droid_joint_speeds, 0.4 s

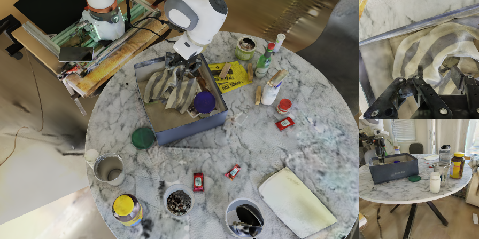R joints -18 9 20 -135 -22 126 62, 431 -30 101, -26 -25 -93, 66 65 -36, 51. Camera 871 -514 985, -30 34 -89, 75 66 0

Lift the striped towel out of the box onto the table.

[0.00, 0.00, 0.00, 0.00, 0.00, 0.00, 0.00, 0.43]
